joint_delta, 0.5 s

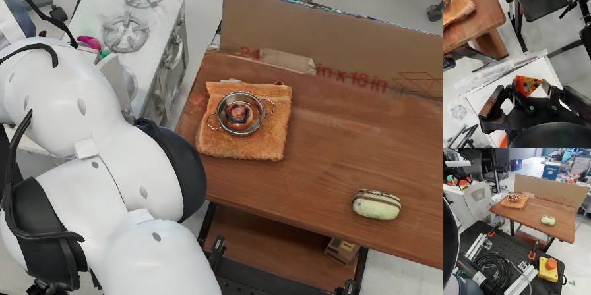R joints 41 53 17 -68 -17 103 -9, 435 537 93, -13 -25 -96, -93 37 3, 72. Camera 61 30 1044, 41 15 -90, 35 -94 0

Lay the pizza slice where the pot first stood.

R502486505569506419485460
